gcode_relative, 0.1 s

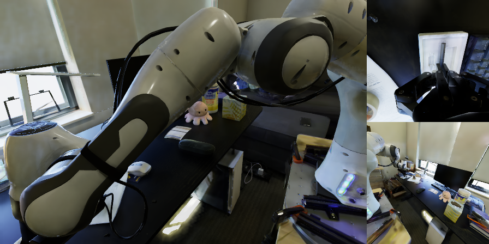R 582 575 31, 12 22 -97, -19 96 19, 7. Camera 154 598 499, 51 -74 -44, -84 -54 -5

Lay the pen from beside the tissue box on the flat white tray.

G91 G1 X0.0 Y0.0 Z0.3 A0.0 B0.0 C0.0 S21.6
